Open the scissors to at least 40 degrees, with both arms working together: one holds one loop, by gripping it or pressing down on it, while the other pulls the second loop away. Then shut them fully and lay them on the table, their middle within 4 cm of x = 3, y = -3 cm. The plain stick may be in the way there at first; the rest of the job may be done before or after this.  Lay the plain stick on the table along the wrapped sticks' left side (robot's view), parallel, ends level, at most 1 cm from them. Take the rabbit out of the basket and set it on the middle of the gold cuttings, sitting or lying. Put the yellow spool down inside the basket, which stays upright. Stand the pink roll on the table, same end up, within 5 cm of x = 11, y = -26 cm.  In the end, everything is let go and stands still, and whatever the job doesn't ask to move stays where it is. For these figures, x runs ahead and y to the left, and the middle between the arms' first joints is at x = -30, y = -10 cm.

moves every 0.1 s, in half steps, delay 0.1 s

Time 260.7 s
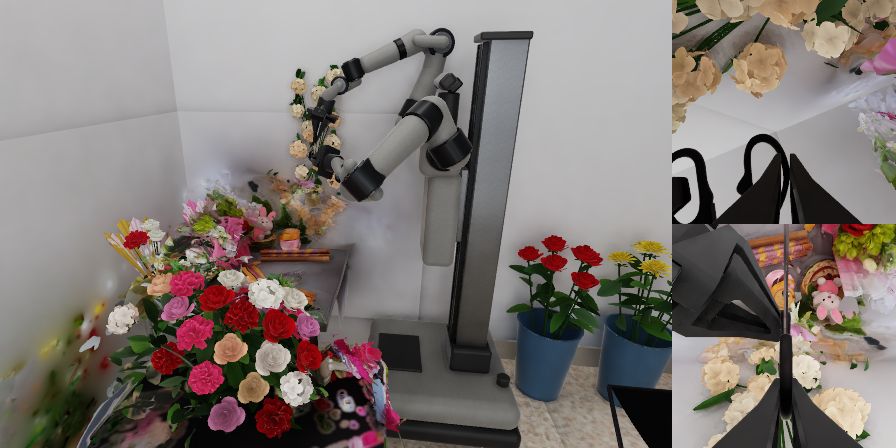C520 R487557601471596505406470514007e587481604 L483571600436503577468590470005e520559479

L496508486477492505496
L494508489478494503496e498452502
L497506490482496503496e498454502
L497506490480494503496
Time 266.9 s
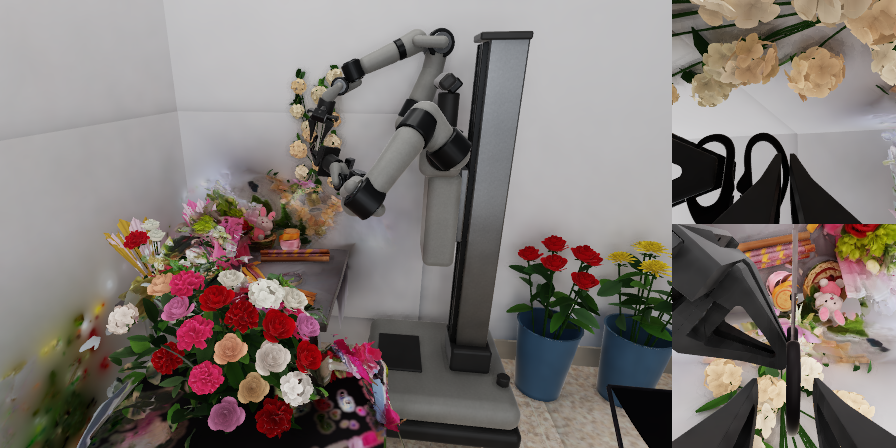C520 R488557601471596504405471514034e587481604 L485565602444478580471595505005e521572481

hold
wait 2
L497508490
L493516483
L491518477
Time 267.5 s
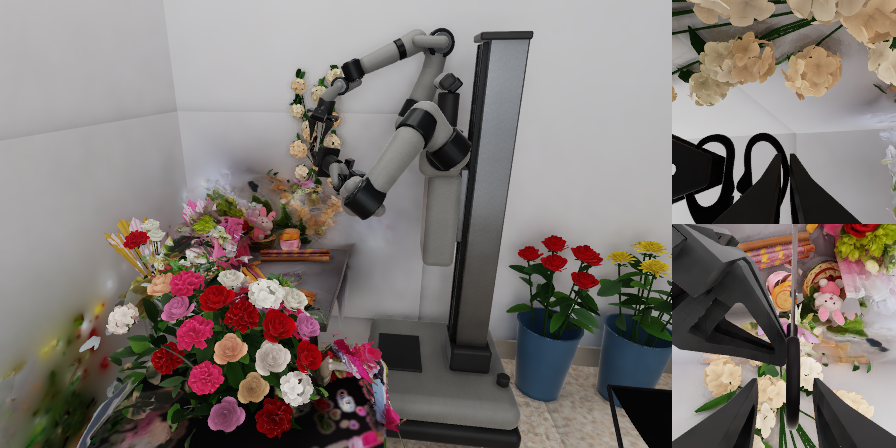C520 R488557601471596504405471514034e587481604 L485566602444479580471596505005e521572481

L491520477e517522481
L491512483e516526485
L496516484500498498496
L499516482499500494496
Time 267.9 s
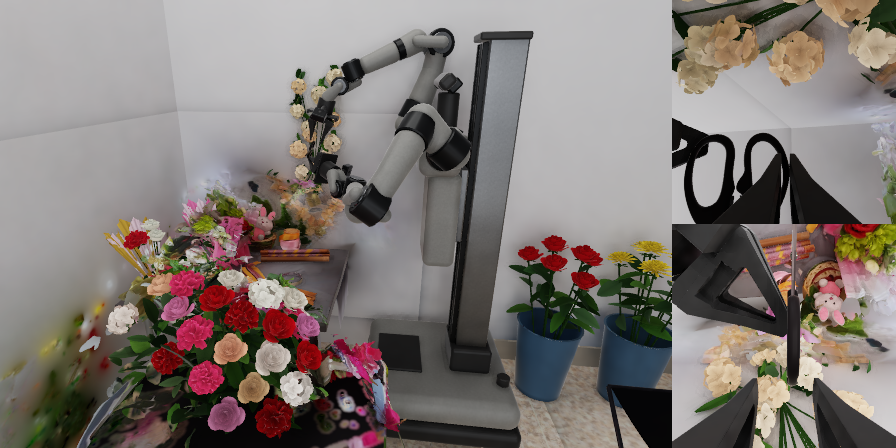C520 R488557601471596504405471514034e587481604 L483570598443479580471596505005e524575477

L496516476501500494496
L496516474501498492496e521516477
L496516476501500492496e521518479
L499520478499500492496
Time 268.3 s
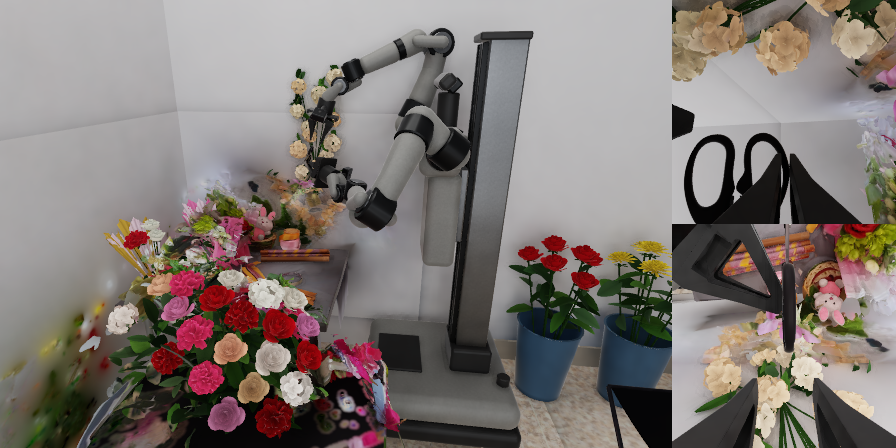C520 R488557601471596504405471514034e587481604 L482573594442482579476597505005e527576474

L497520478499498494496
L501514480499500490496
L505514479500500484496
L505514477500498484496e521504477
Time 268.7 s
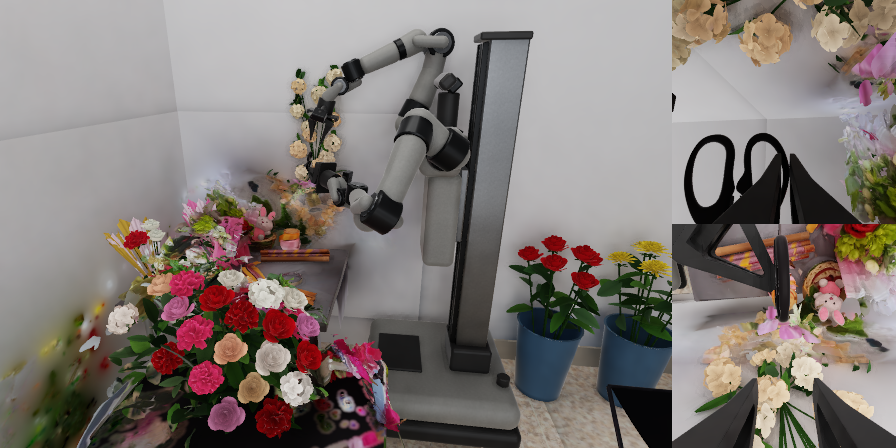C520 R488557601471596504405471514034e587481604 L482577590441487579484599504005e530577470

L502520475499498482496e521506477
L504518483498500486496
L504516483498500486496
L505514481500500484496
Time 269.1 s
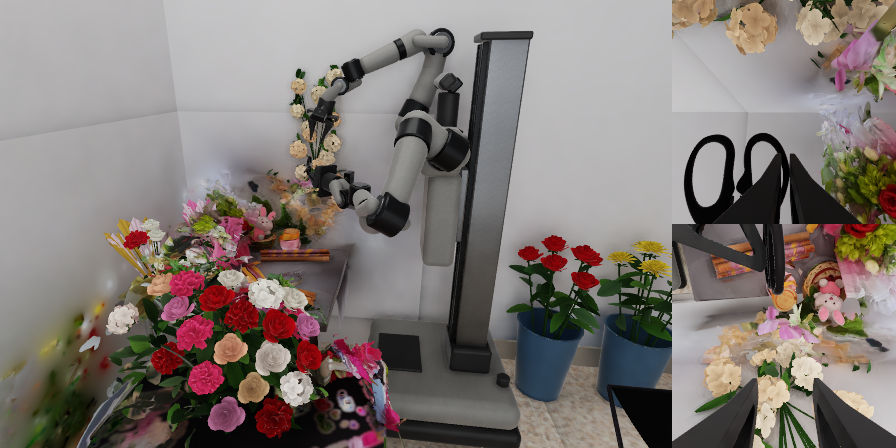C520 R488557601471596504405471514034e587481604 L483581586439494579495600503005e533577466

L505518477497498482496
L504520475497498482496
L502512484498498488496
L502514484498500488496
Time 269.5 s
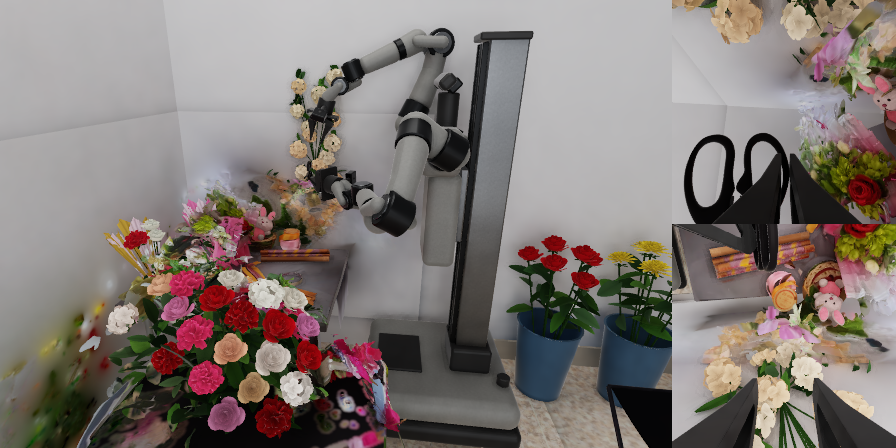C520 R488557601471596504405471514034e587481604 L484584582438502578507600503005e536575463

L505516481500500484496
L505520477497498482496
L507520477497498480496e506472483
L504512485498500488496e501472490
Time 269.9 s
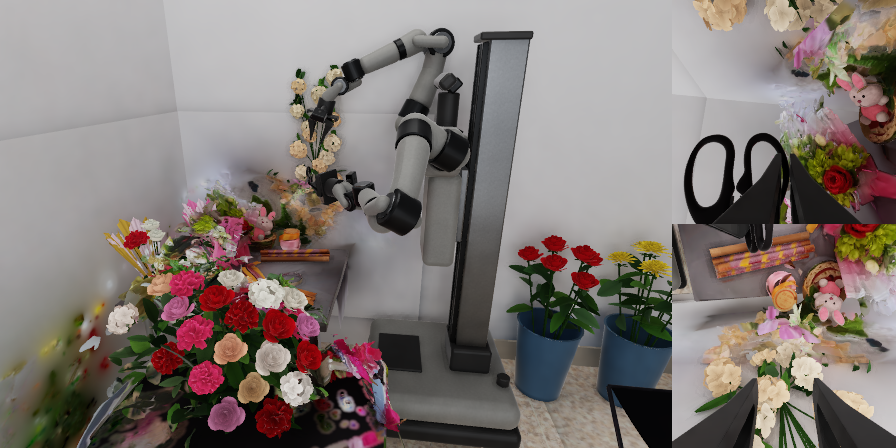C520 R488557601471596504405471514034e587481604 L485588578438511578519598502005e538573460

L502508486499500492496
L504512483500500488496
L507518479499498482496
L505518479499498482496
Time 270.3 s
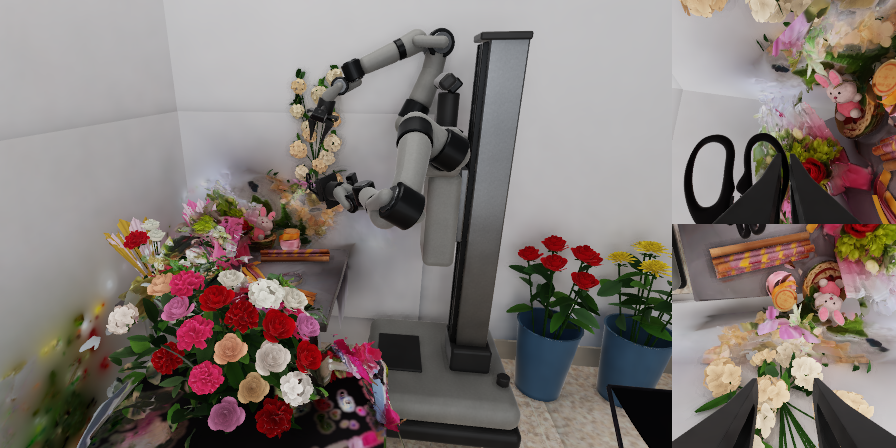C520 R488557601471596504405471514034e587481604 L486592575439518577529596501005e539569457

L504512487501500490496e499474494
L504514487498500488496e497470496
L502512486498500486496
L501518482498498486496
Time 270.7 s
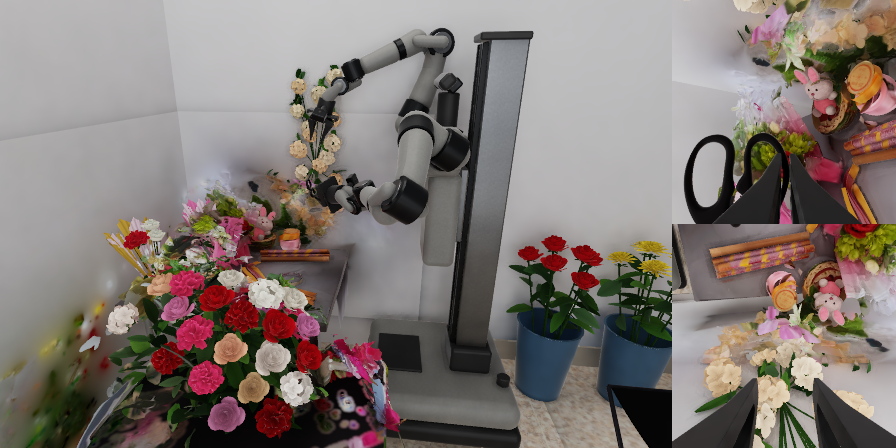C520 R488557601471596504405471514034e587481604 L488596572441525577540592501005e540565456

L506520485500500484496
L505512491500500488496
L504514489498500488496e498474498
L506520489500500484496e496470499
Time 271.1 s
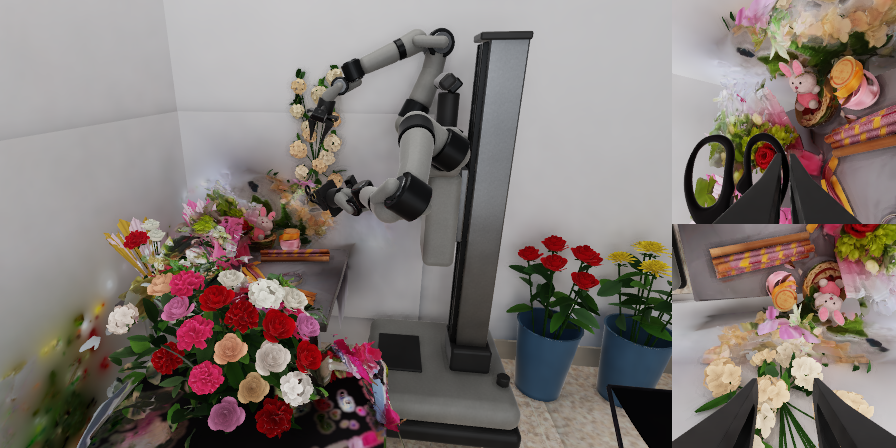C520 R488557601471596504405471514034e587481604 L489600569444531576549587501005e541563454

L502520486498498486496
L502520484498498486496
L504514489500500488496
L505518491498500488496
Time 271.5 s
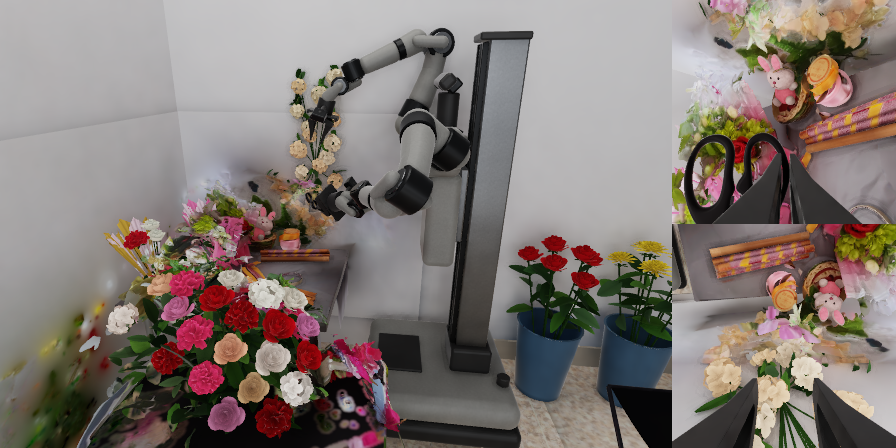C520 R488557601471596504405471514034e587481604 L490604567447538576559581501005e541559454

L503522492498500486496e494482503
L504530489500500484496e494480503
L502522490500498486496
L501510496501500490496
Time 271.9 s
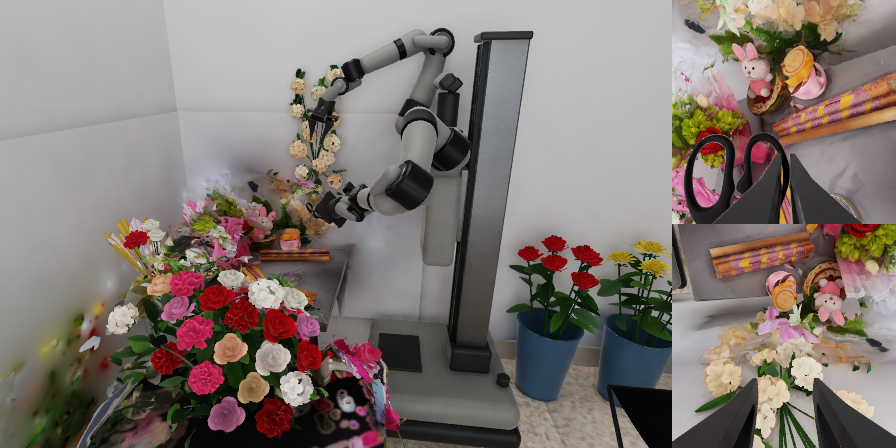C520 R488557601471596504405471514034e587481604 L491611564452545575568573500005e541557454

L506518497500500488496
L505522495500500486496
L503528493498500484496e493490505
L505528495498500484496e491490507
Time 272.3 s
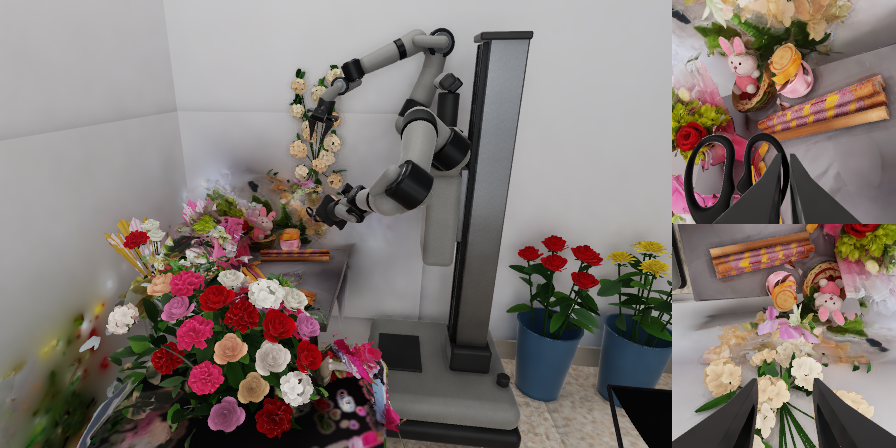C520 R488557601471596504405471514034e587481604 L492615564456550574575566500005e541557454

L504520499500500488496
L507516503502502488496
L508524501500500486496
L506528497500500486496
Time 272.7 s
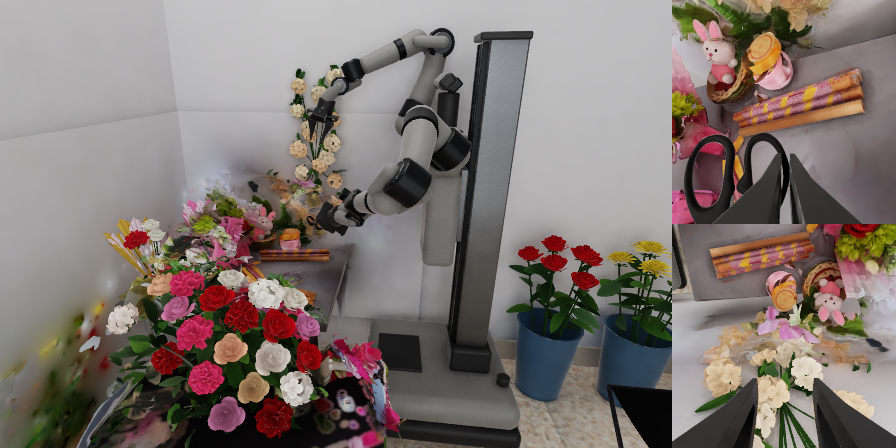C520 R488557601471596504405471514034e587481604 L494620562461555574581558500005e540556454

L508528499500500484496
L506526499500500484496e491498507
L506524501500500484496e489496510
L506522501500500486496
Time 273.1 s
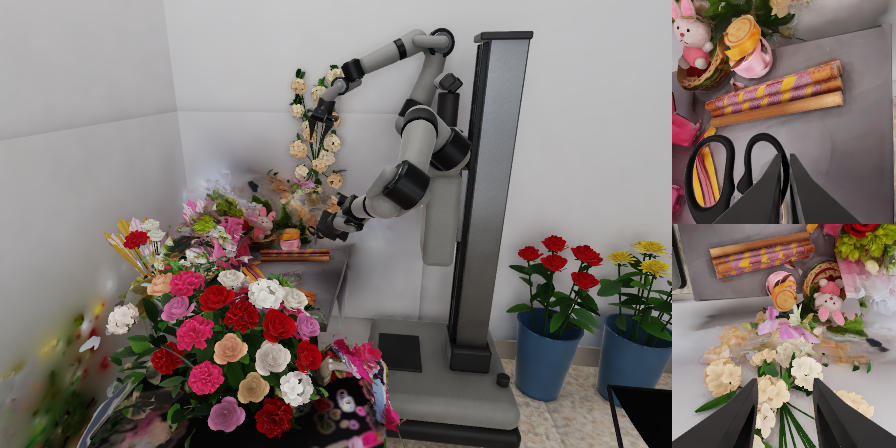C520 R488557601471596504405471514034e587481604 L495627561467560573588547501005e540557455

L504520501500502488496
L506524501500502486496
L506526499502500486496
L508526501502500484496
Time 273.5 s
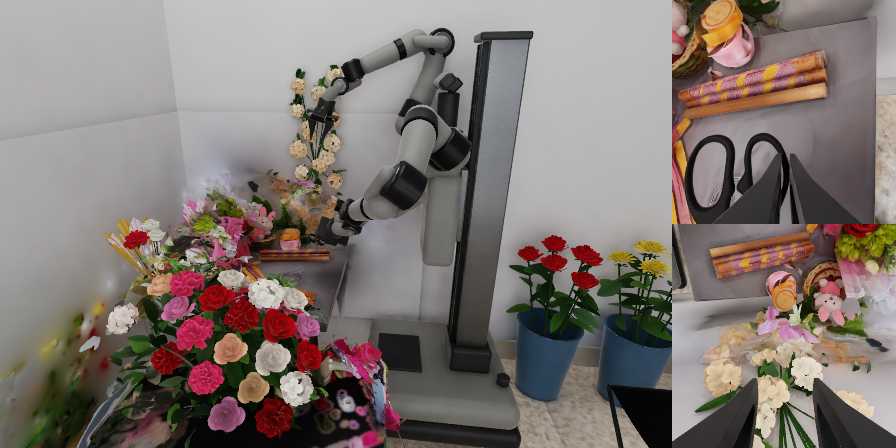C520 R488557601471596504405471514034e587481604 L496632560473564572592539501005e539558456

L508528499500500484496
L506524501500500486496
L508526501500500484496
L506526501502500484496
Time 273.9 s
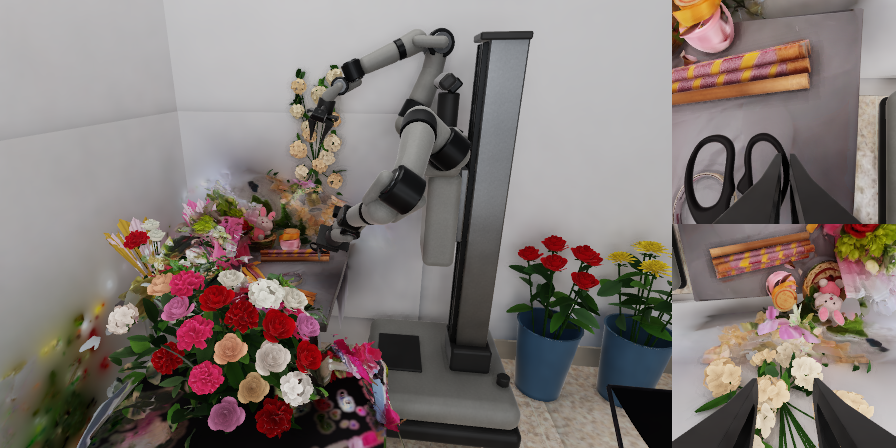C520 R488557601471596504405471514034e587481604 L498637559479567571596529501005e538560456

L506524501502500486496
L508526501500500486496
L508526501500500484496
L504524501500500484496
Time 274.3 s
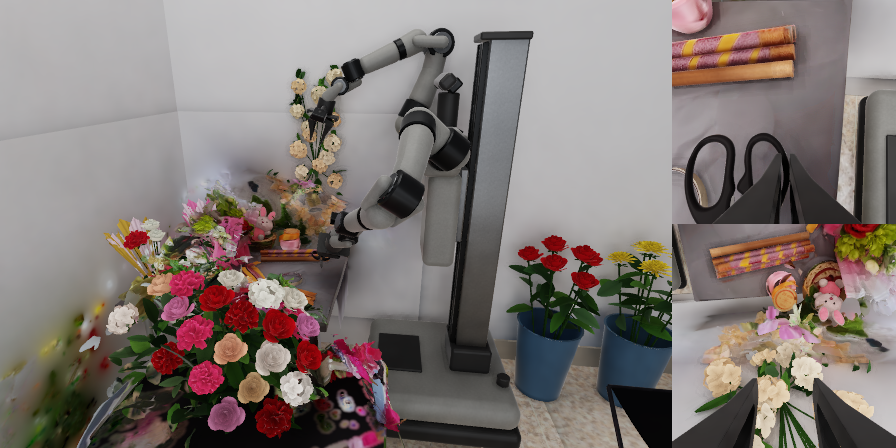C520 R488557601471596504405471514034e587481604 L499644558487569571599517502005e538563457

L504524499500500486496
L504516501501500492496
L504516501501500494496
L503516504501500494496
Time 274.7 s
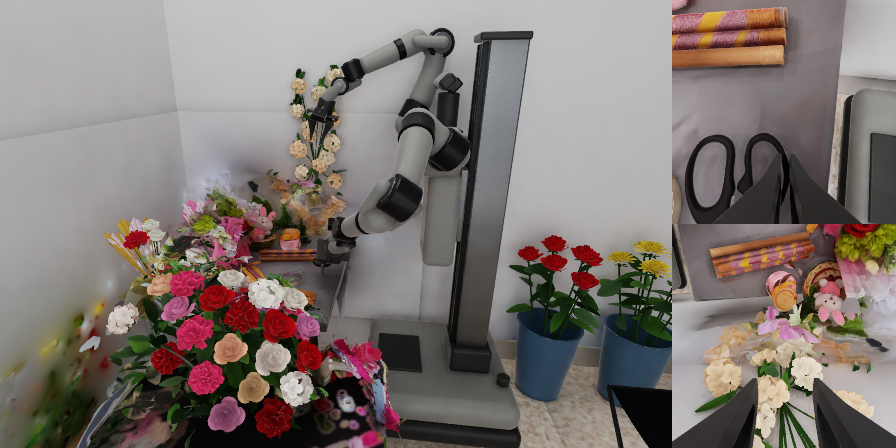C520 R488557601471596504405471514034e587481604 L500649557492571570600509502005e537565458

L503518504501500494496
L503514506501500494496
L501512506
L501510504501502496496
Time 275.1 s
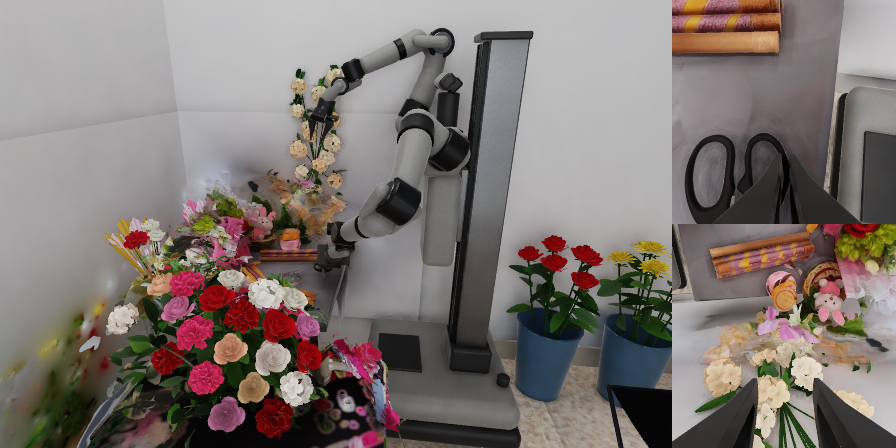C520 R488557601471596504405471514034e587481604 L501652557495571570600505503005e537567459

L501510504
L499508504503500495496
L501508506
L501506504
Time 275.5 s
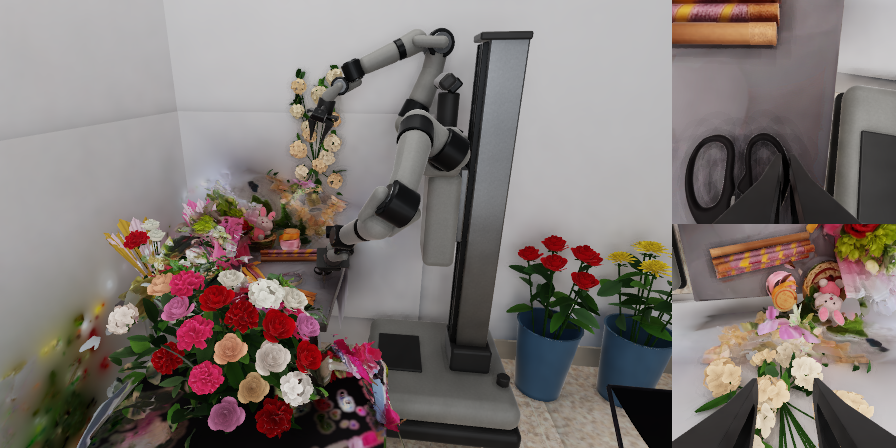C520 R488557601471596504405471514034e587481604 L501655557497571570600502503005e537569459

L501506506
L499506506
L501508504
L499506504
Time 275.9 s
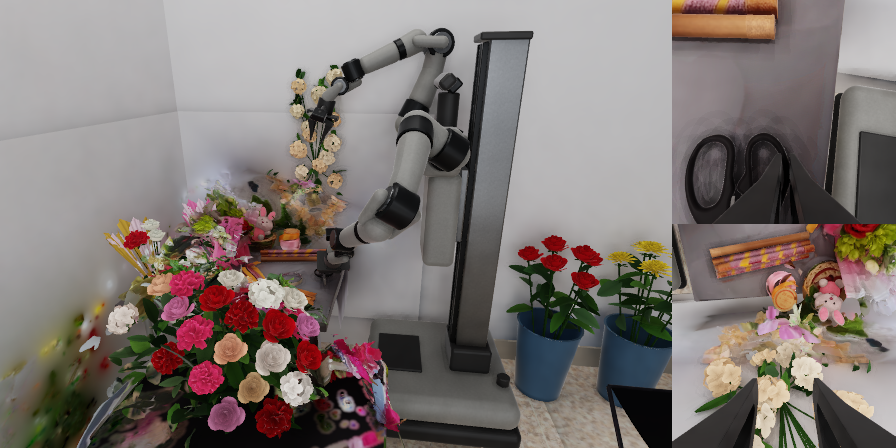C520 R488557601471596504405471514034e587481604 L502657557497571570600500503005e537570460

L499506504
L497506507500502500496
L499508504
L497508505
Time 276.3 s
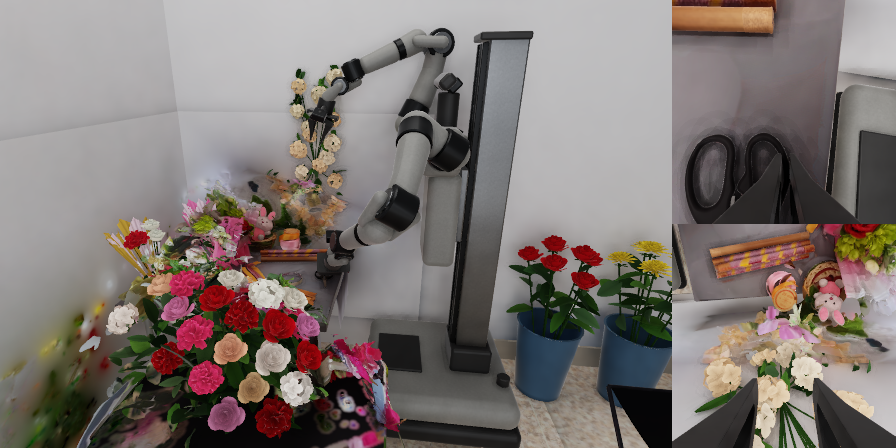C520 R488557601471596504405471514034e587481604 L502659557498571570600500503005e537571460

L498508502
L499502504
hold
hold
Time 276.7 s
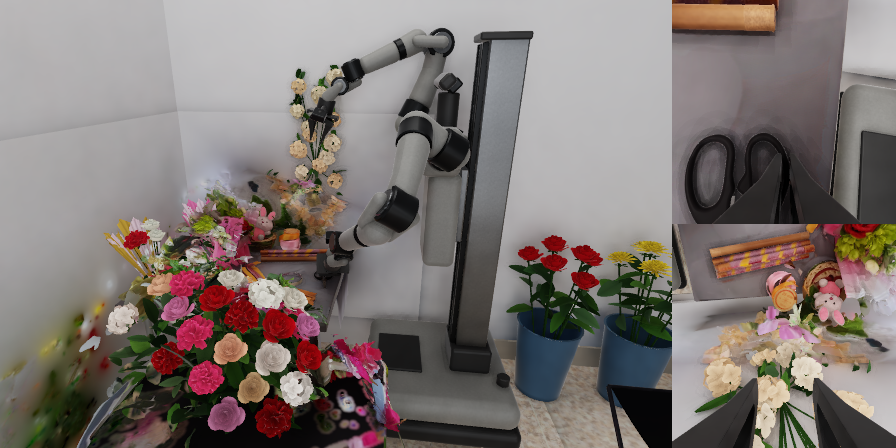C520 R488557601471596504405471514034e587481604 L501659557498571570600500503005e537572461

hold
hold
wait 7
L502502498500500500514
L502502498500500500512
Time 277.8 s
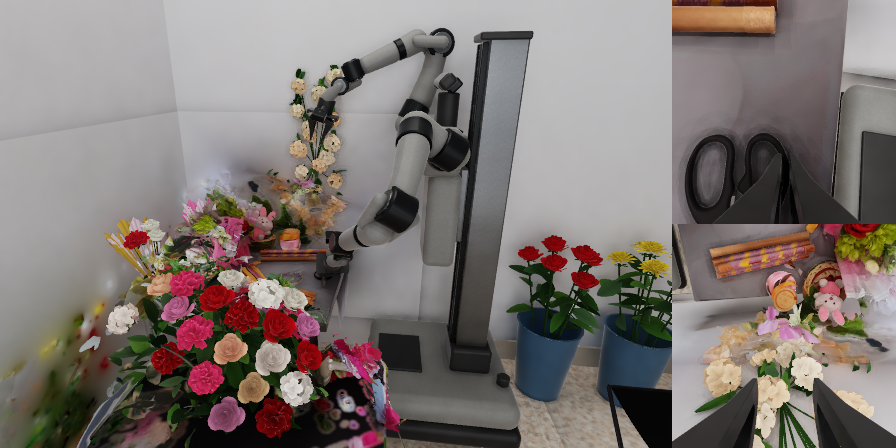C520 R488557601471596504405471514034e587481604 L501659557498571571600501502006e537572461

L500502498500500500509
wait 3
L496488499
L496476501
L496466503
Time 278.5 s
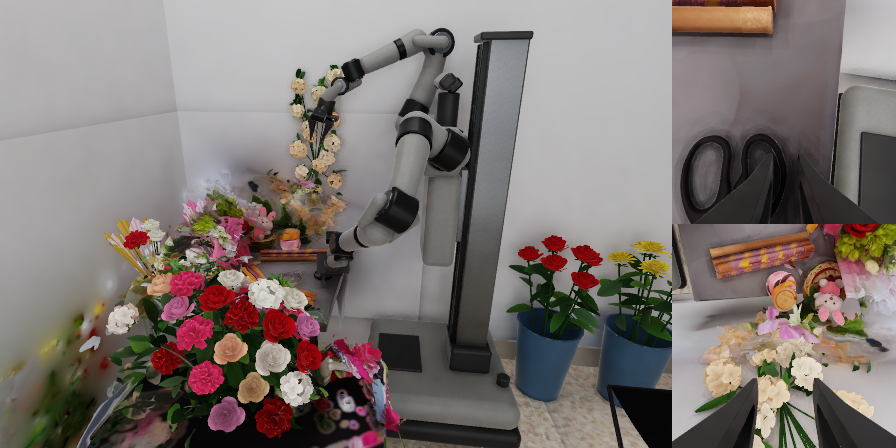C520 R488557601471596504405471514034e587481604 L501659558498571571600500502015e537572461

L497464505502498500500
L491470509502496500540
L486476512502492502540
L481474519503492504540
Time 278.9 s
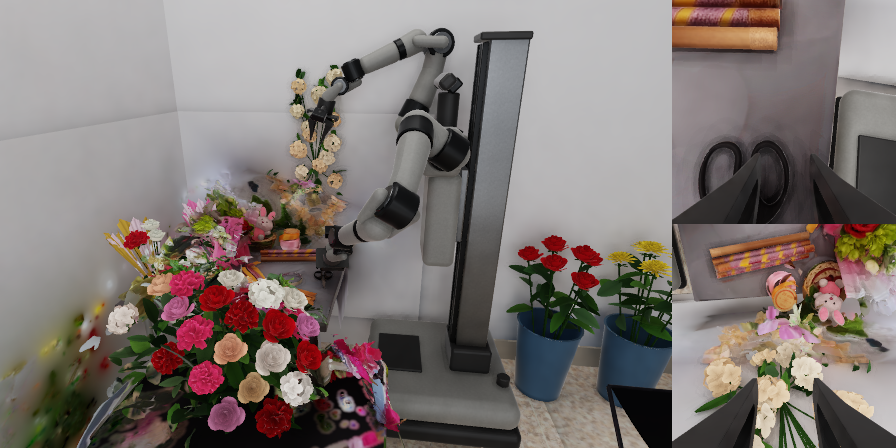C520 R488557601471596504405471514034e587481604 L501655558498570571600500503030e537570460

L477472522505492505529
L475470524505492505517
L477470526505494503505
L481472523505494503500
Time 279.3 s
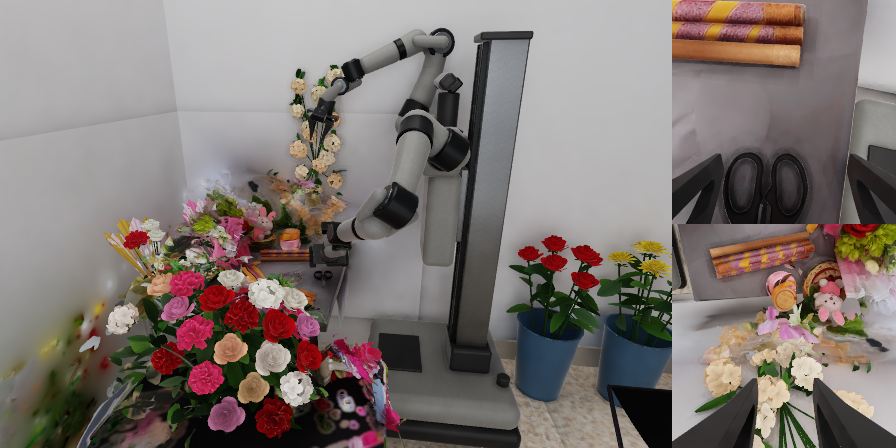C520 R488557601471596504405471514034e587481604 L497652560493570571600502509077e536570460

L479474523505494505500
L479478523505492505500
L476476526505492505500
L477476526505492503500
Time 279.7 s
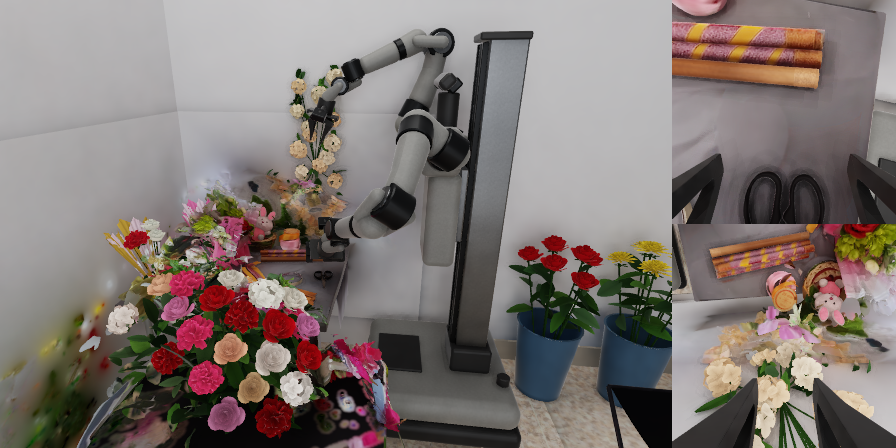C520 R488557601471596504405471514034e587481604 L493648563487568572599505513077e535571462

L479478525505492503500
L477478524505492503500
L477478526505492503500
L483482521503494504500
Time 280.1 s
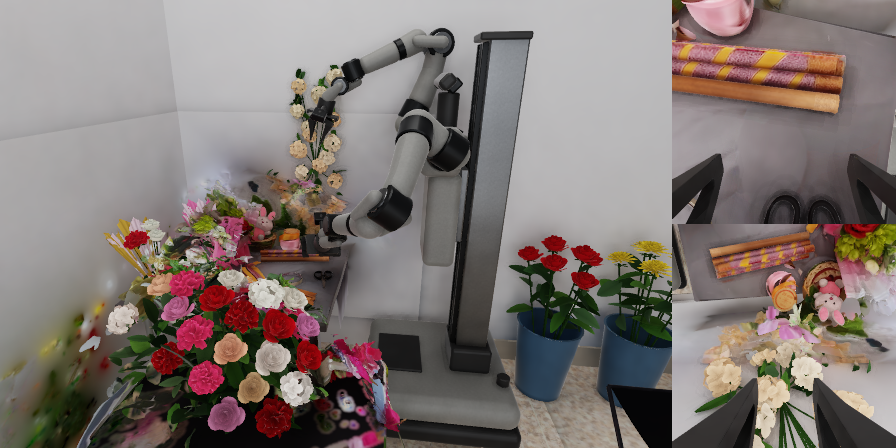C520 R488557601471596504405471514034e587481604 L489645567482566573598507518077e533573464

L483482519503494504500
L478482517505492503500
L475480522505492503500
L479482523505492503500
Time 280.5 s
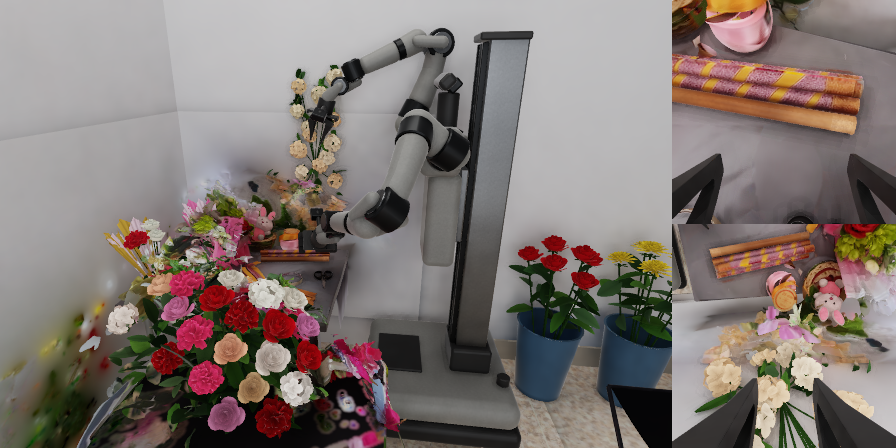C520 R488557601471596504405471514034e587481604 L485643570477564573597509523077e532574466

L479482525505492503500
L479482523505492503500
L477480522505492503500
L486484516502494502500
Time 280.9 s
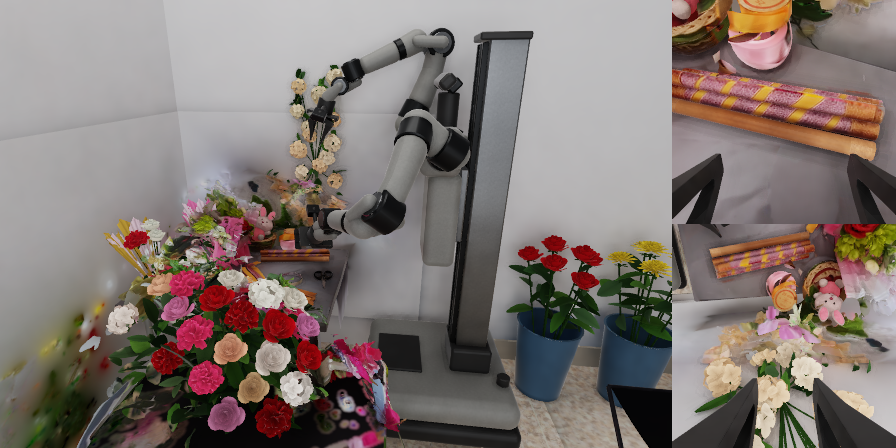C520 R488557601471596504405471514034e587481604 L480640574472562573595511528077e530576468

L485486518502494502500
L481486521504492501500
L476482526505492503500
L479484525505492503500
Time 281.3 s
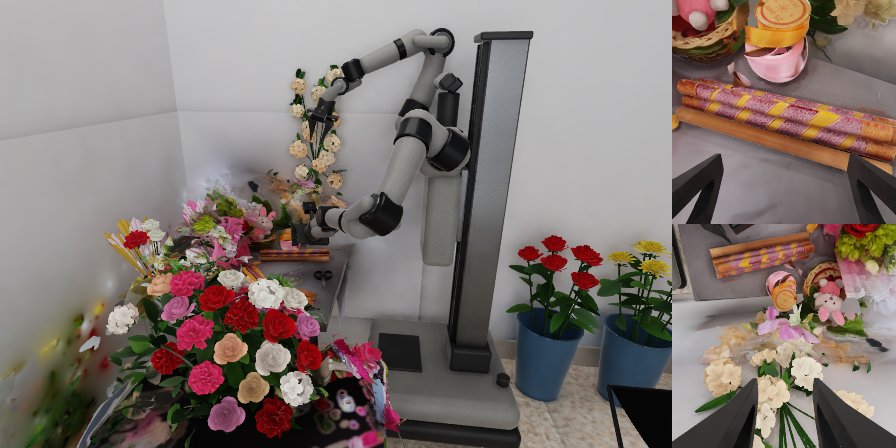C520 R488557601471596504405471514034e587481604 L477639577467561572594512532077e529578471

L479486523505492503500
L479486523505492503500
L479486523503492504500
L485486518e502522514
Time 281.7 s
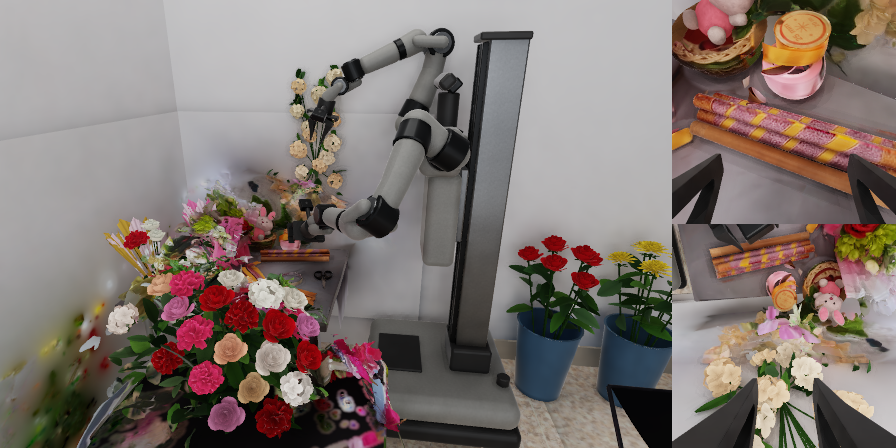C520 R488557601471596504405471514034e587481604 L472637581462559572592514537077e528581474

L485486518504496501500e504524514
L485490522504496501500
L484488529504496501500
L477486526505494503500
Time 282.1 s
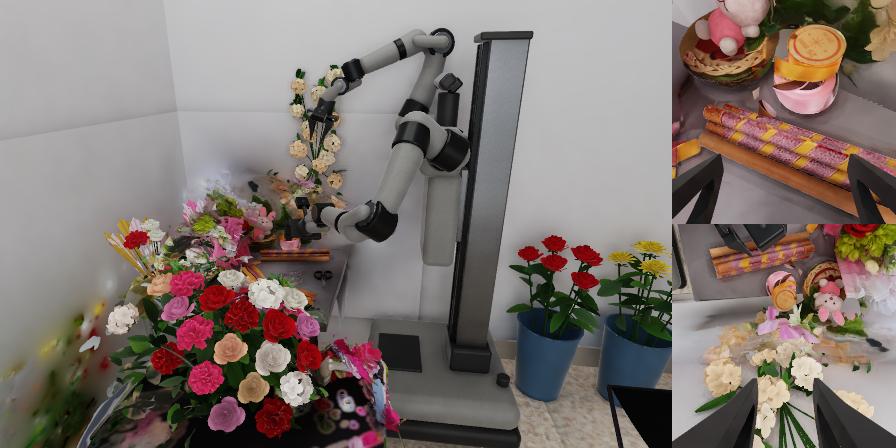C520 R488557601471596504405471514034e587481604 L469636584459557571590514541077e528585478

L475486522503492506500
L479488523503494504500
L477486524505494503500e502528526
L480486517503494504500e507526519
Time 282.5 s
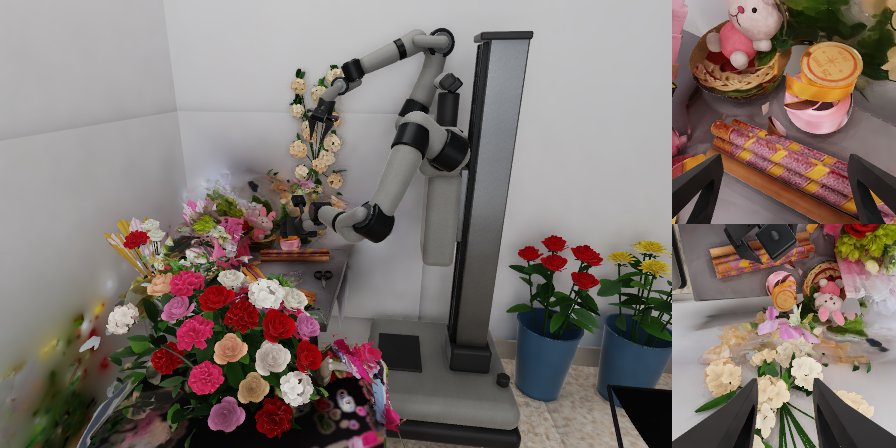C520 R488557601471596504405471514034e587481604 L464635587454555570588516545077e527587482

L491492522504496501500
L490494526
L479490525502496502500
L473484524505494503500
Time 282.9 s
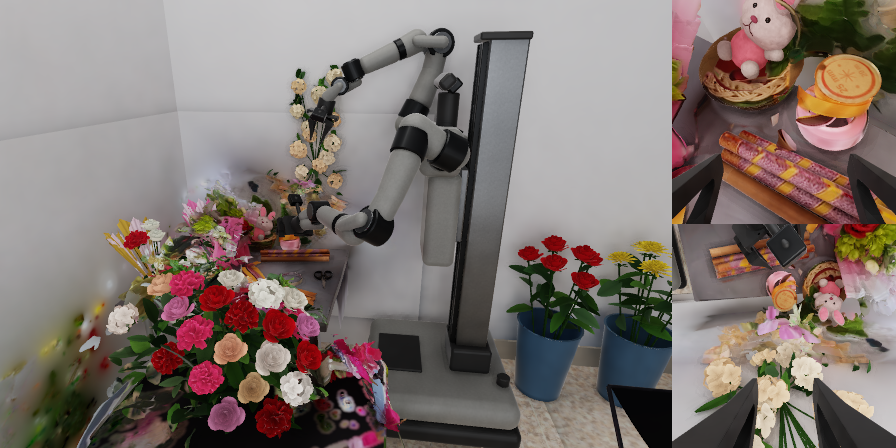C520 R488557601471596504405471514034e587481604 L460635590452554569586516548077e527591486

L477484526505494505500e505524532
L475484524505494505500e507526531
L482492527504494501500
L491494522
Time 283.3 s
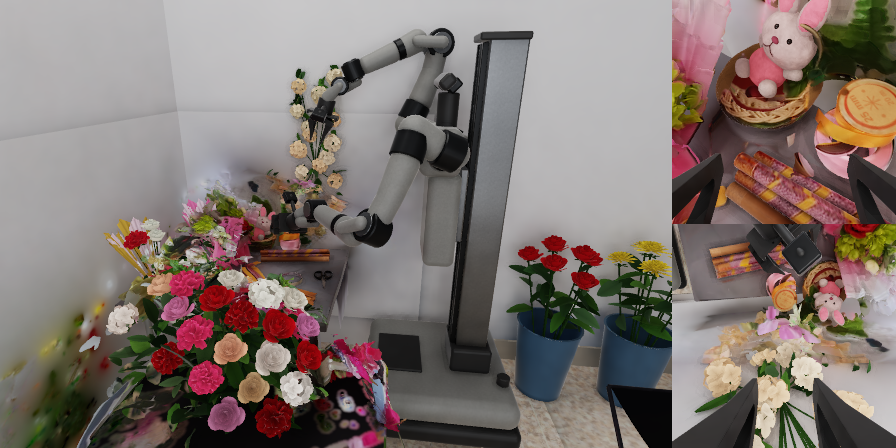C520 R488557601471596504405471514034e587481604 L455634594447551568583517552077e527595492

L485488518502496502500
L479490519503496504500
L477488526503494504500e503516536
L478484528505494503500e504518538
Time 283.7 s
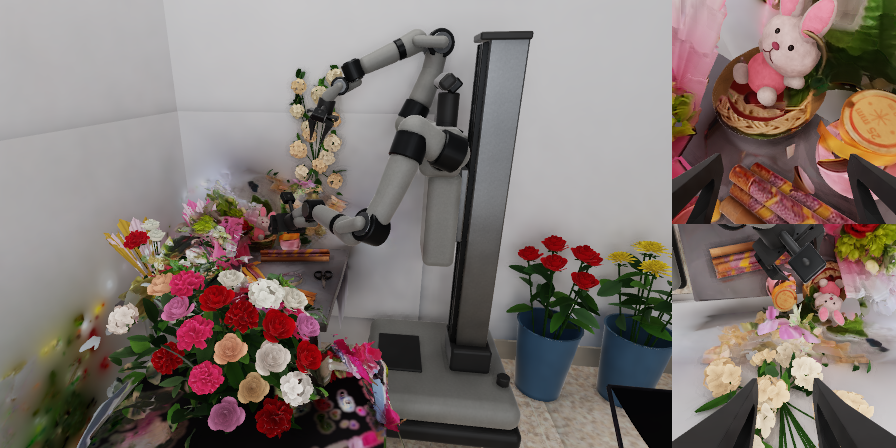C520 R488557601471596504405471514034e587481604 L453635597446551567583517554077e527596496

L482488531504496501500
L484494529504498501500
L480488527505496503500
L485484522505498503500
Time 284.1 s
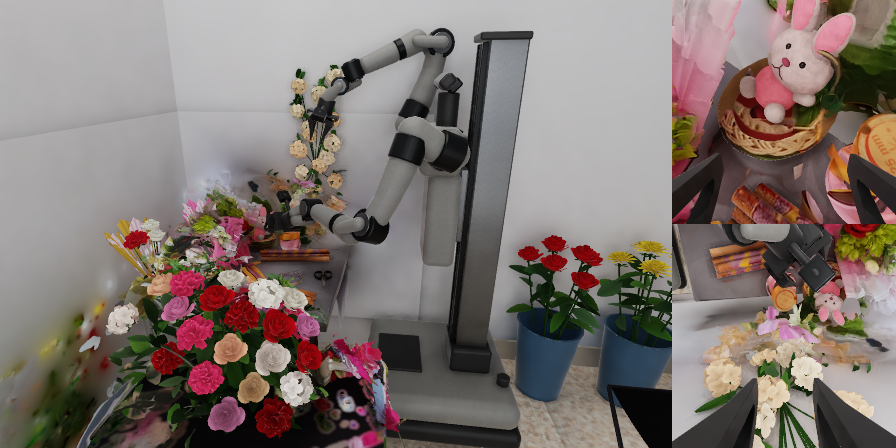C520 R488557601471596504405471514034e587481604 L448635601442550565580518557077e527598503

L488482526e504508528
L486486526e505510534
L493492531504498501500
L496496531
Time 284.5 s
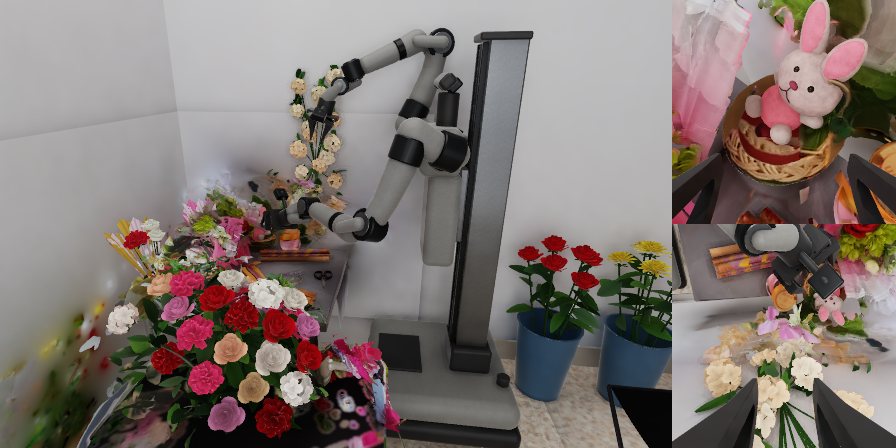C520 R488557601471596504405471514034e587481604 L445633605440548564579519559077e527599509

L494492527
L492486525
L489484522
L489484520
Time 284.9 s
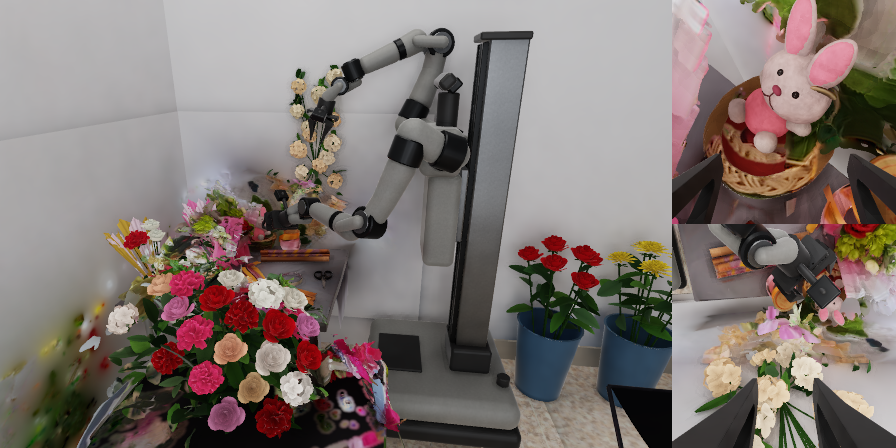C520 R488557601471596504405471514034e587481604 L445636610441549564579518559077e527599514

L489484520505498503500e503502522
L491482520e505504521
L497484519
L500492516
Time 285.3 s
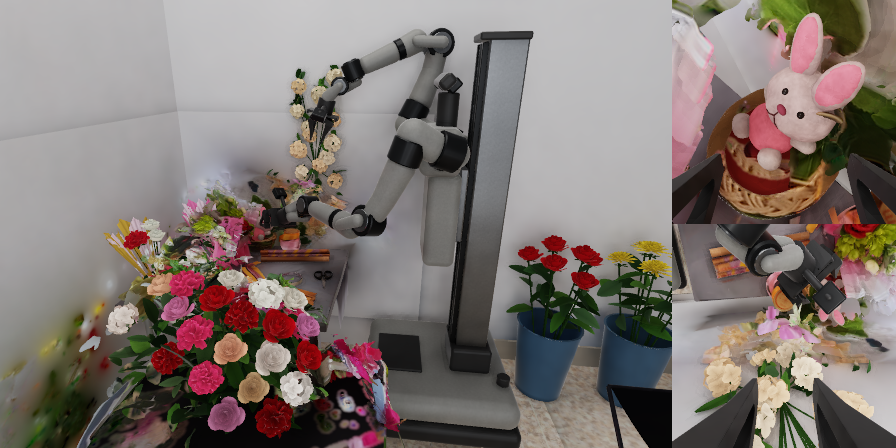C520 R488557601471596504405471514034e587481604 L442634612439547563577519560077e527599517

L496490513
L494486515
L494486515
L494486517
